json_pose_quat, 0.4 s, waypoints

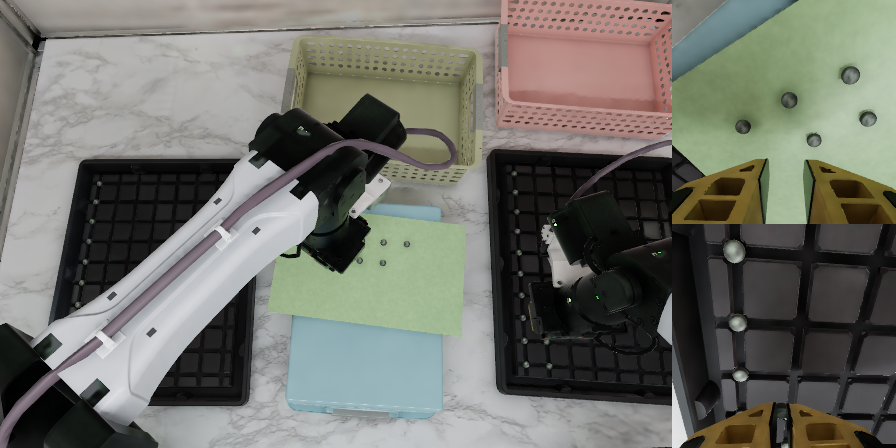R 216 -250 48, -3 -1 -100, 0 -100 1, 7. L 309 50 120, 1 0 -100, -63 -78 -1, 18. Camera 145 32 694, 32 0 -95, -3 -100 -1
{"right": {"position": [0.216, -0.250, 0.048], "rotation": [0.004, 1.000, 0.002, -0.017], "gripper": 0.007}, "left": {"position": [0.309, 0.050, 0.120], "rotation": [0.002, -0.943, 0.334, -0.007], "gripper": 0.018}}

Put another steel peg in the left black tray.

{"right": {"position": [0.221, -0.255, 0.041], "rotation": [-0.002, 0.999, -0.035, -0.005], "gripper": 0.002}, "left": {"position": [0.303, 0.037, 0.111], "rotation": [-0.001, -0.935, 0.355, 0.002]}}
